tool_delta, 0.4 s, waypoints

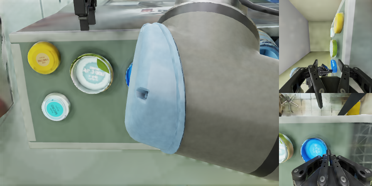R -30 954 -358, 0 100 0, 100 0 5, 3. L -224 916 -197, 4 0 -100, 0 100 0, 74. Camera 852, -9 92 -39, 100 9 0

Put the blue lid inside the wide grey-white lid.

R499500482500500500497 L500500500500500500499
